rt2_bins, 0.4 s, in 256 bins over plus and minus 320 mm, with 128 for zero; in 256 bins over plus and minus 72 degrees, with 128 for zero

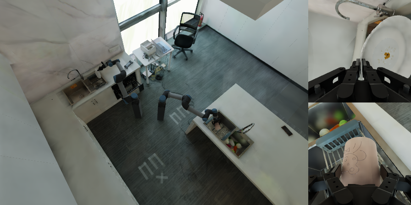R -378 -1178 491, -55 -37 -75, -31 92 -23, 75. L 413 991 622, -65 73 -22, 29 -3 -96, 5. Camera -1284 -242 2874, 45 5 -89, 11 -99 0

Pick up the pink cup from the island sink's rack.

0 128 128 128 128 128 128 151 128 128 128 128 128 128 254
